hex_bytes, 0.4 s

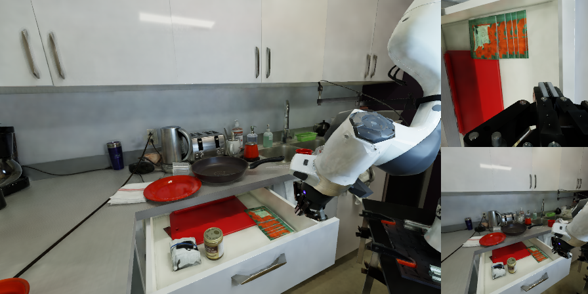R 225 335 485, -11 84 52, 24 53 -81, 4. Camera 375, -1 23 97, 100 6 0

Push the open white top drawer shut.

622A3882F9076DF763FFF
